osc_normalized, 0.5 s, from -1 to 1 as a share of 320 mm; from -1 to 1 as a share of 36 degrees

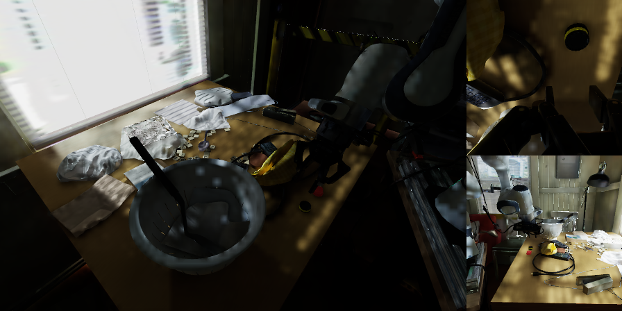R 397 42 95, 30 43 -85, -82 57 0, 42. Camera 479 472 530, 18 -73 -65, -97 -25 1

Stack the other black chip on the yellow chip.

done
